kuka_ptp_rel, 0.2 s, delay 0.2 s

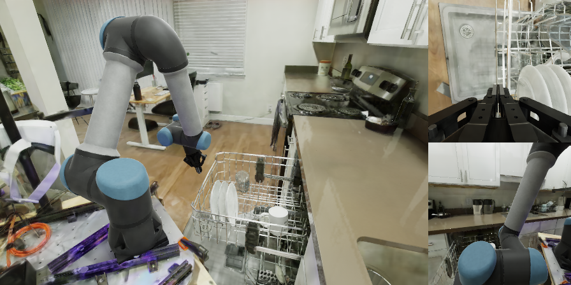R joints -152 -57 127 -162 -106 -11, 391 281 -132, 17 -22 -96, 60 -75 28, 1. Camera -66 -488 463, 52 73 -44, 81 -59 0

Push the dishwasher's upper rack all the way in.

PTP_REL {A1 -0.24, A2 3.48, A3 -0.49, A4 -3.30, A5 -1.28, A6 -0.40}
GRIP(0.0)
